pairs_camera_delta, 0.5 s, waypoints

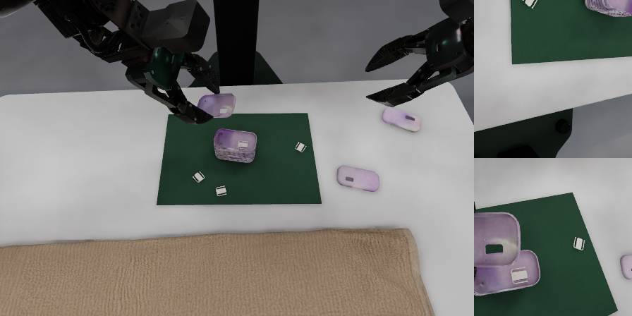R -46 -101 526, 53 29 80, -23 95 -20, 47. L 263 -148 565, -56 18 81, 11 -95 28, 60. Camera 559, -1 -47 -88

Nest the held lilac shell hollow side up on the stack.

R: position x=-5 y=+41 z=+33 rotation rx=-7.7 ry=-26.0 rz=+6.4 grip=-10 | L: position x=+107 y=+28 z=+46 rotation rx=-13.8 ry=+25.7 rz=+2.0 grip=+1
